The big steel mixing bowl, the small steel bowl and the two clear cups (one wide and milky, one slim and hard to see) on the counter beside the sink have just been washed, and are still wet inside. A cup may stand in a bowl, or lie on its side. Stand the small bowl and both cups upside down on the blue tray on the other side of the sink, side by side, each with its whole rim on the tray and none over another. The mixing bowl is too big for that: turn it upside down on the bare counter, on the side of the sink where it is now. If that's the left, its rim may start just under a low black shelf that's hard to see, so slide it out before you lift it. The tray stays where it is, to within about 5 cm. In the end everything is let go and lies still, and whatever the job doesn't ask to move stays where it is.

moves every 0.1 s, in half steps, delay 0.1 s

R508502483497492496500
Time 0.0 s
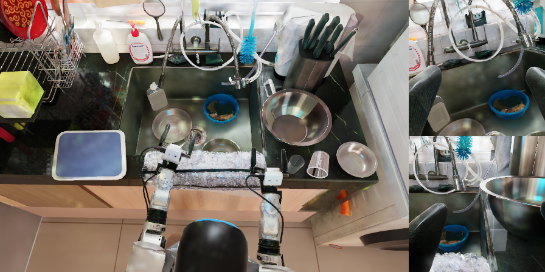C562 R541686337505479598600496494078e536703246 L471688359526482595595524478079e452699266

R515502466495486493500
R531500447490476489500
R540496438486470490500
R530492455491478493500
R533490461487478496500
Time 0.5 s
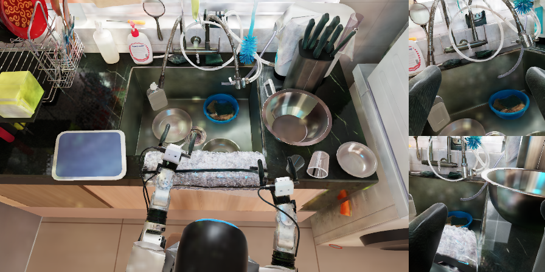C562 R546688329490487599599489509078e544701239 L471688359526482595595524478079e452699266

R539494460481476495500
R553496458473474492500
R553494462469476494500
R557494472467478494500
R557494476465480495500
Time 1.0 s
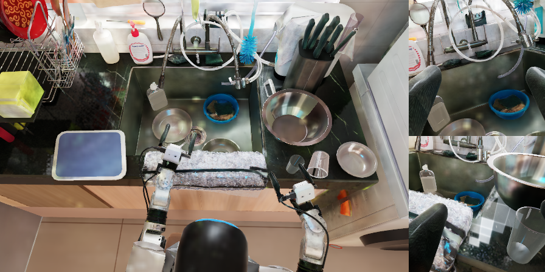C562 R553687321469505595594487531078e556694234 L471688359526482595595524478079e452699266

R561494486463486497500
R561494489461488495500
R560494494461490495500
R560496494461492493500
R558500498461492493500
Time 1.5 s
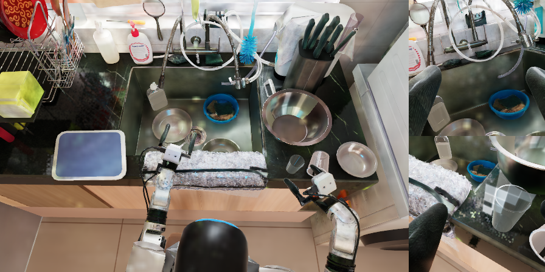C562 R563687318457534584587492548078e569682238 L471688359526482595595524478079e452699266

R553504501462492491500
R540504500473498494500
R531512504481502495500
R521512509487502496500
R520508513491502493500
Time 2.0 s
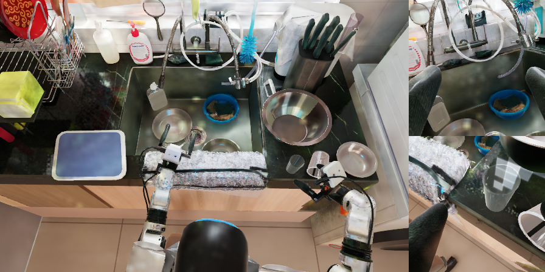C562 R568688319452552571583501555078e574672245 L471688359526482595595524478079e452699266

R520506511491502493500
R520504511493502493500
R520502511493502493500
R520504511493504493500
R519498507495504495500
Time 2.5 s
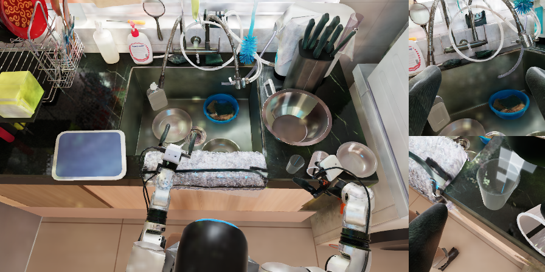C562 R569692322452559565582503558078e574670250 L471688359526482595595524478079e452699266

R519494503499506496500
R518492501502506498500
R516488502504506497500
R516486502504504497500
R517484504504504497500
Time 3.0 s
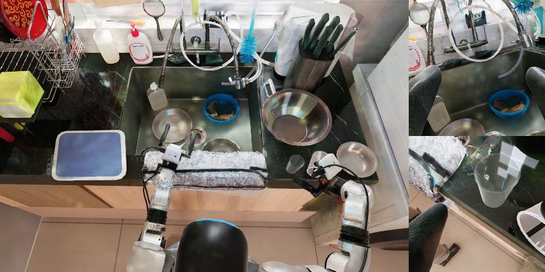C562 R569693322453561564582503558078e574670251 L471688359526482595595524478079e452699266

R514486502504504497500
R508490503
R504494501
hold
hold
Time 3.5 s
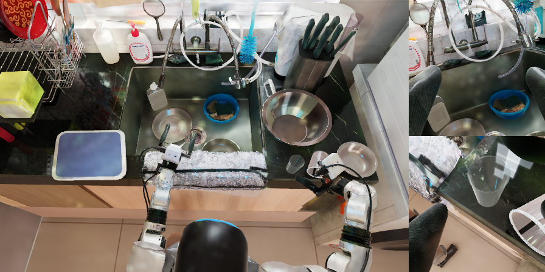C562 R571691322454561565583502556078e574669252 L471688359526482595595524478079e452699266

R488518514493502495490
R475536526486502490490
R475540522486502490494
R478546517489500495500
R482538519494500499500
R481536523
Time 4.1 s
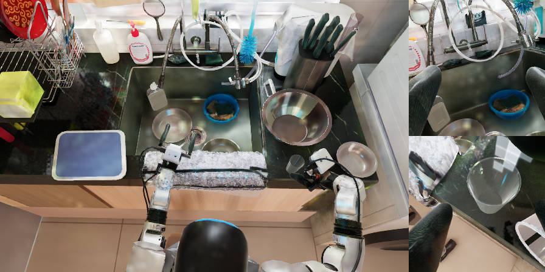C562 R566697327457566562583501556069e573671256 L471688359526482595595524478079e452699266

R488526516
R490524514
R490520514
R488520512
R489518510
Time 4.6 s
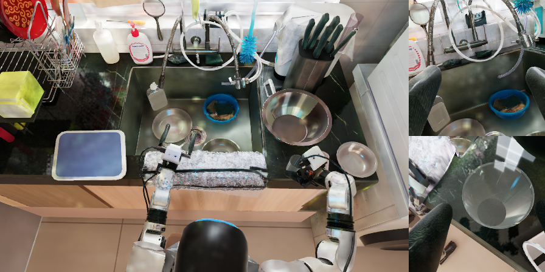C562 R565701330458566562583502555069e571673259 L471688359526482595595524478079e452699266

R489516512
R489514512
R489514510
R493510505
R492506503
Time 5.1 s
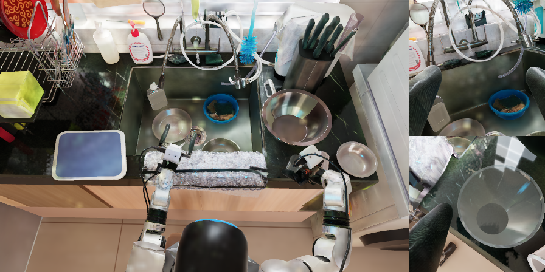C562 R563703332458567562583502555069e570674261 L471688359526482595595524478079e452699266

R494504503
R494504503
R494504503
R494504501
R496502501
hold
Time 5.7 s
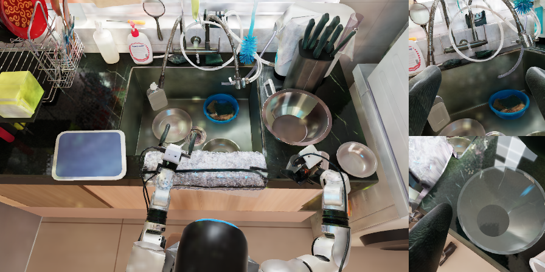C562 R563704332458567561583502556069e570674261 L471688359526482595595524478079e452699266

hold
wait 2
R498500500500500500460 L501494496498504500490
R500500500500500500460 L501488492494508501490
R500500500500500500460 L502476484490514501494
R500500500500500500460 L499470480486518502500
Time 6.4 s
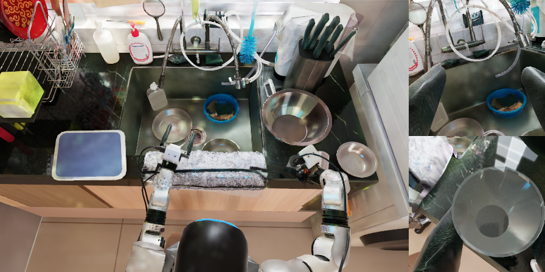C562 R563704333458567561583502556043e570674261 L471687358529484594594524475070e451699266

R500500500500500500460 L501466476486520502500
R500500500500500500460 L501466476486520500500
R494480499501500504490 L503468475486522500500
R490458499503500508490 L503468475486522500500
R472438500507498523490 L503468475486522498500
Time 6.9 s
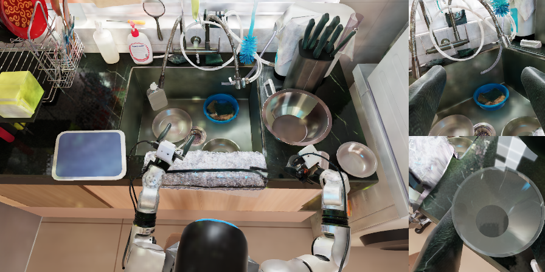C562 R563703333458567561583502555043e570674262 L472680353544494590588522458069e445697266

R458426500509496537490 L505466475487522496500
R464446499508496531490 L502476484491514495500
R460454500507494533490 L502478484493514495500
R453458498505492540490 L503476481491516495500
R445456498503490548490 L505470479491520493500
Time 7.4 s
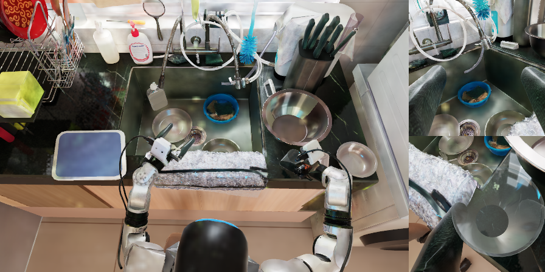C562 R555691333443552563580517558043e570674262 L474674348557500582581516444069e440695268

R445456498503488550490 L507470479490520489500
R447460497499488551490 L507474479492520485500
R449462497497486551490 L507476481492518485500
R449464497495486549490 L508478483494518483500
R449466499493488549490 L508480485494516483500
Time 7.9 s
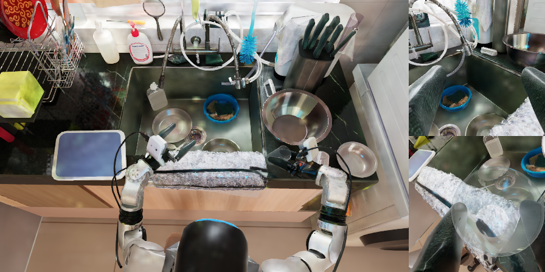C562 R544684333425532558566541563043e567676265 L477670344567498574574506433069e439693270

R448466501491488550490 L508482487495516480500
R446464503489488550490 L511486490493514479500
R446466505487490548490 L511490492495512477500
R447468507485490549490 L511492492495512477500
R447466509485492549490 L509492495494512475500
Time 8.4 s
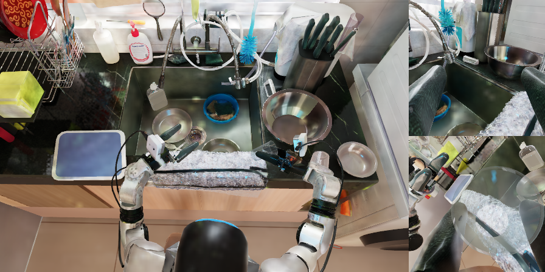C562 R533678334414508551543565563043e562679270 L480666341575491566566493425069e441693271

R447466513484492547490 L510494497495512477500
R445464514484492547490 L510494497496510474500
R446464516482492547490 L512496496496510474500
R444466518482492547490 L512496496498510474500
R444464520482492547490 L512500498497510476500
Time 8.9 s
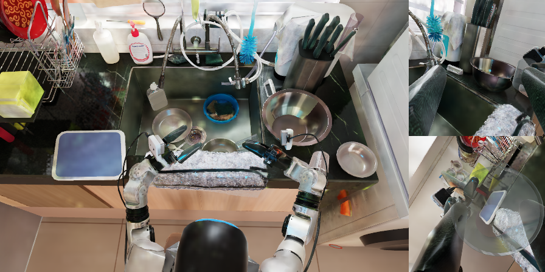C562 R520672339414482548513584554043e552682277 L484665340577477560556479420069e446696271

R442464522484492547490 L512502498497512476500
R442464522484492547490 L514502498497512476500
R444466522486494544490 L514502498497512476500
R452470521489494540490 L514500498499510478500
R460474518493496533490 L512500498500508482500
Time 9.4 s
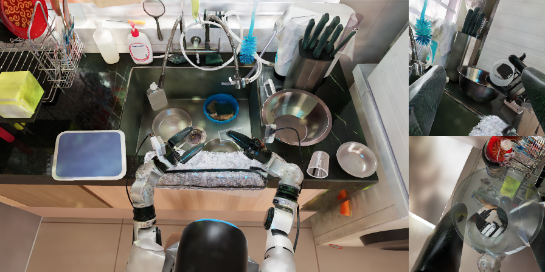C562 R509667343420463548485589544043e542683281 L486666340576467556547470417069e450697270

R468478515493496525490 L510500499500506486500
R471480510495496521490 L508498497498506488500
R475482510498496516490 L508498497499506490500
R477484507498496514490 L506498497499506492500
R478484505500496514490 L506498499499506492500
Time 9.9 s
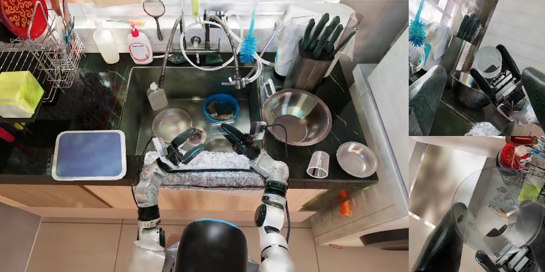C562 R503664347427454550471587539043e537682283 L488667340575461554542465416069e452698270

R478486503500494512490 L506498499501506492500
R480484503500496512490 L508498499501504492500
R480486503499496510490 L506498499501504494500
R484488500501496508490 L506498497
R490490499503496506490 L504500499
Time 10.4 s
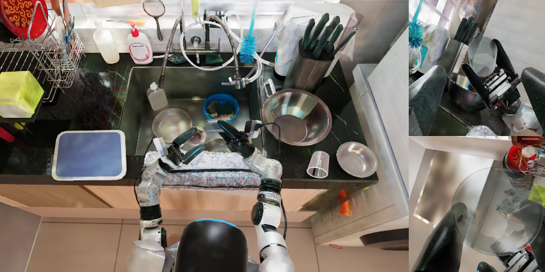C562 R500662349430449550464586537043e535681284 L488667340574458552539464415069e453698270

R491492495 L504498497
R491494495
R489494495 L504498497
R489494495
R493494495
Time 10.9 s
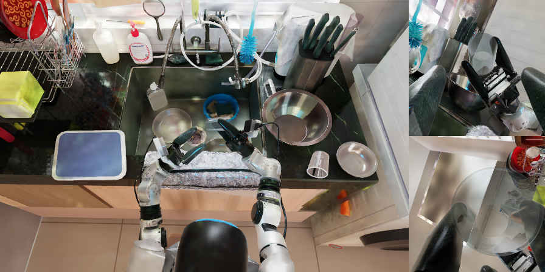C562 R500662349431447549462585537043e535680285 L488667340574457552539464415069e453698270

R495496497
R498494498
hold
hold
hold
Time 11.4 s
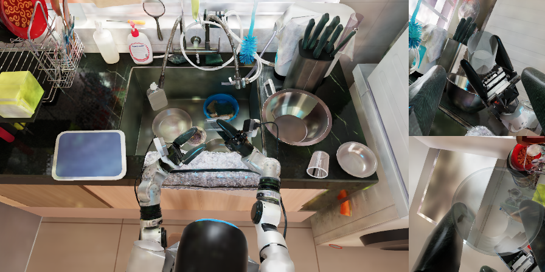C562 R499661349430447548462585537043e534680285 L488666340574457552538464415069e454698271

hold
hold
L523482517497502494500
L545464534499504490500
L547470536497504492500
L532488526
